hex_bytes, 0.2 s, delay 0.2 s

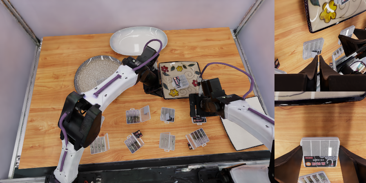R 289 779 237, -1 94 33, 100 0 5, 65. L 110 706 303, 56 83 7, 83 -56 4, 0. Camera 795, 0 91 40, 100 0 0

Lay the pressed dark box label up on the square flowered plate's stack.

8657E87058117E97D267D79D6EC73B81A7D4801FFF
